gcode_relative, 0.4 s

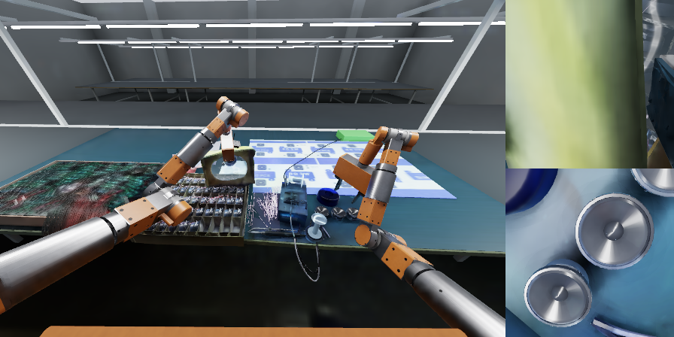R 571 -395 134, 14 0 -99, -84 -53 -12, 73. L 712 118 251, 50 9 -86, -85 -16 -51, 45. Base. Camera 54 0 612, 83 0 -56, 0 -100 0

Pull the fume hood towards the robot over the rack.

T1 G91 G1 X4.4 Y-20.6 Z5.8 A0.2 B-4.2 C0.5 S73.2
T2 G91 G1 X-9.4 Y2.5 Z-0.4 A0.0 B0.0 C0.0 S0.0
